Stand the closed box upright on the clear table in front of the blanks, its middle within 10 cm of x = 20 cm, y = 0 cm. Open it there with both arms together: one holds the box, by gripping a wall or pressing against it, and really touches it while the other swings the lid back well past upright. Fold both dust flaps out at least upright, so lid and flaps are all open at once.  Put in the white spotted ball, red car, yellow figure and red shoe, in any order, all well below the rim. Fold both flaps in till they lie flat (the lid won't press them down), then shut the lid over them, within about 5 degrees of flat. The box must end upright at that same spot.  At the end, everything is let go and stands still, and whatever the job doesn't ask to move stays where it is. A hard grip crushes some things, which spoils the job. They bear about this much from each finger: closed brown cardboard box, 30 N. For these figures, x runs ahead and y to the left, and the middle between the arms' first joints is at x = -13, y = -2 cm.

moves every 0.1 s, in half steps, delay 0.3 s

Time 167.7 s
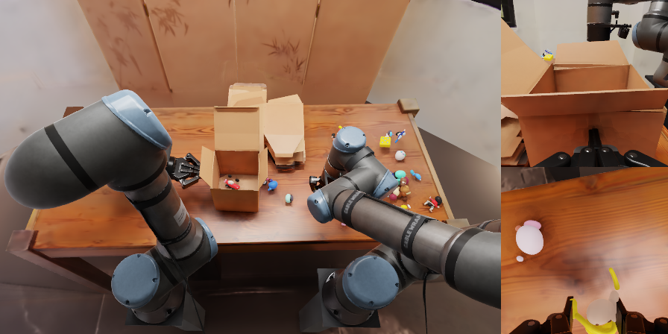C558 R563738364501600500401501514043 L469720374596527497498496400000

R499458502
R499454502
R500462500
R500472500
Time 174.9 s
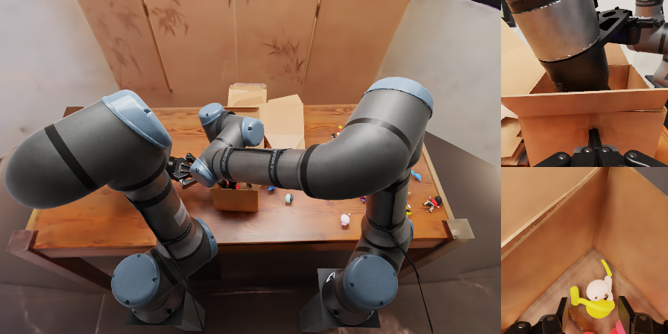C558 R494738367527591469427498432055 L469720374596527497498496400000

R492384507
R495318504
R507260499
R508300497
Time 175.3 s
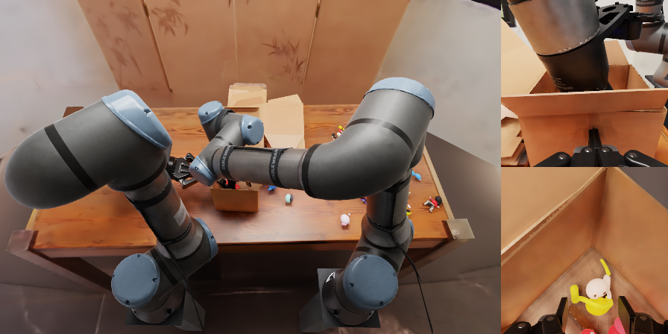C558 R493735367527591469427498432055 L469720374596527497498496400000

R524278488
R538276479
R548280473
R547314474
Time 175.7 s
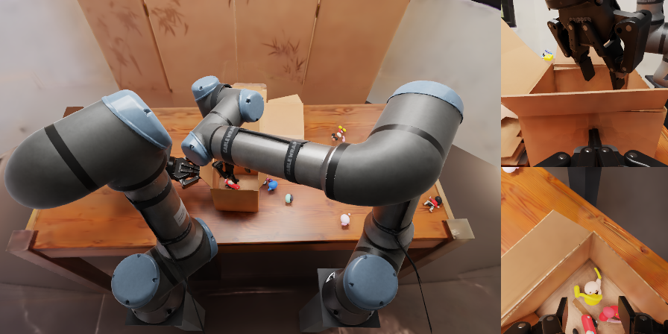C558 R493711368527591469427498432055 L469720374596527497498496400000

R535372480
R524424488
R513462493
R506482496
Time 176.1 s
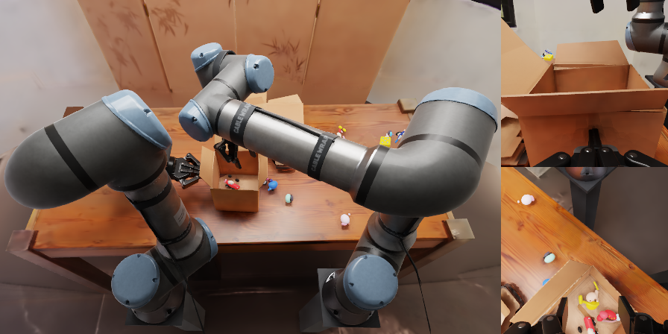C558 R497686365527591469427498432055 L469720374596527497498496400000

R503492499
hold
hold
hold
